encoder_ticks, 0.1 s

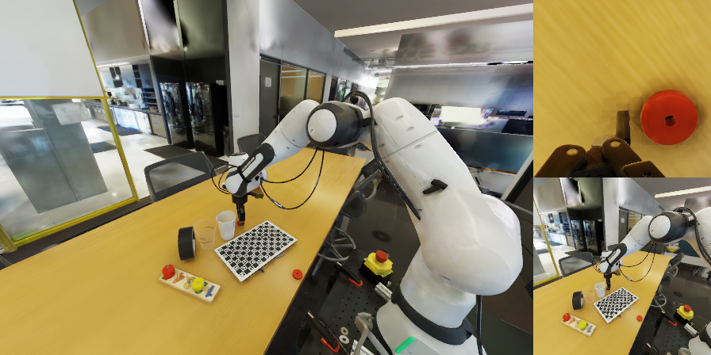R joints -8 47 8 -93 -9 139 -53, 683 -11 24, -1 0 -100, -84 54 1, 54. Camera 108 450 609, 60 -67 -43, -74 -68 3
1953,2580,2141,991,1942,3633,1440,54

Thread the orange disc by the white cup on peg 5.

1956,2590,2136,991,1939,3649,1445,54
